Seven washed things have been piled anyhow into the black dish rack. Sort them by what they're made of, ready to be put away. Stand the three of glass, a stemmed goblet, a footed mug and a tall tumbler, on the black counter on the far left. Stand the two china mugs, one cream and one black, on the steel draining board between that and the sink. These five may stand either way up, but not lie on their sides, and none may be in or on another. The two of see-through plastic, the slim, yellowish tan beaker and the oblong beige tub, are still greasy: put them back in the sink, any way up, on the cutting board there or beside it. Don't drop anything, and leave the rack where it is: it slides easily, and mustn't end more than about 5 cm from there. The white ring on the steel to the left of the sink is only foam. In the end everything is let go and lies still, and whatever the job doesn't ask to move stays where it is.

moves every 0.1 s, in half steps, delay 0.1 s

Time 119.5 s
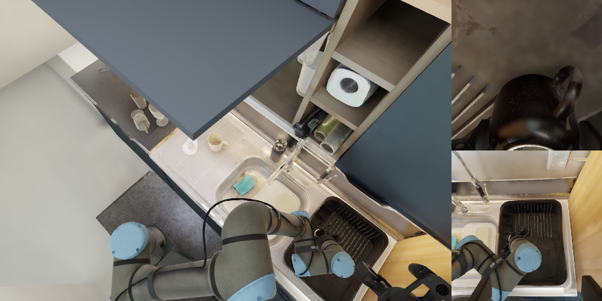C564 R591670252530589535574501433088 L602805298506590544400507499087

L500500500500500500460
L500500500500500500460
L500500500500500500460
L500500500500500500460
hold
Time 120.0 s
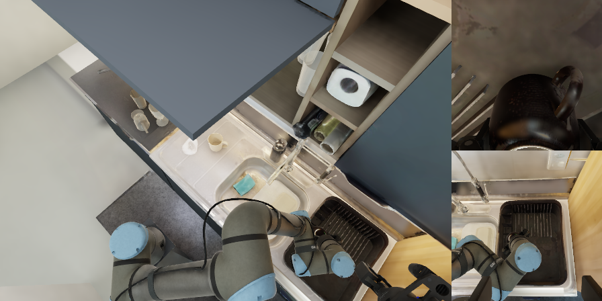C564 R591670252530589535574501433088 L602805298506590544400507499078

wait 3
L500496500
L500492500
L500480500
L501470501
L501462501
L500464500
L500462500
L500464500
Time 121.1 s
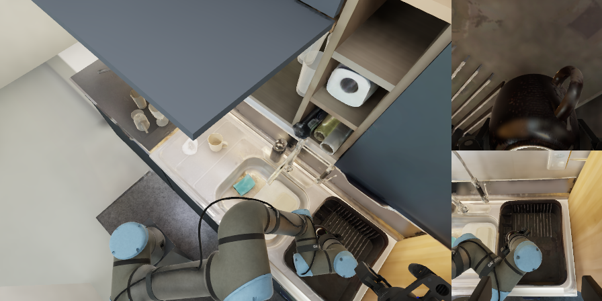C564 R591670252530589535574501433088 L602799298505590544400507499078

L503472500
L501474501
L501470501
L503462500
L500464500
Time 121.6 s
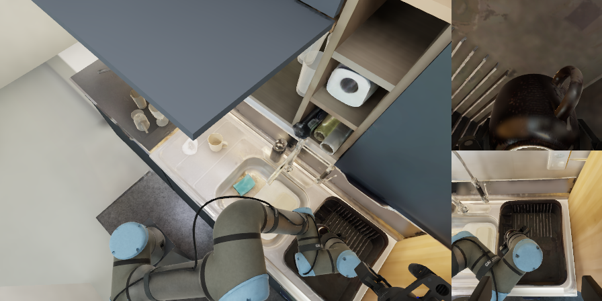C564 R591670252530589535574501433088 L602793299506590544400507499078

L500464500
L500462500
L500472500
L500474500
L500472500
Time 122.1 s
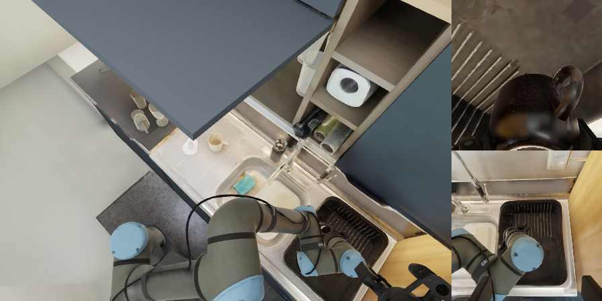C564 R591670252530589535574501433088 L602786299506590544400507499078

L501464499
L503462500
L503462500
L503460500
L500472500
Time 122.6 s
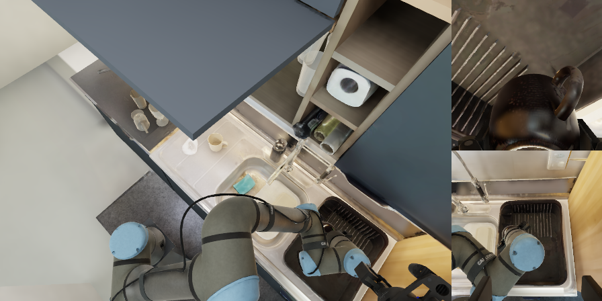C564 R591670252530589535574501433088 L602779298505590544400506499078

L503484500
L503494500
L503496500
L500496500
hold
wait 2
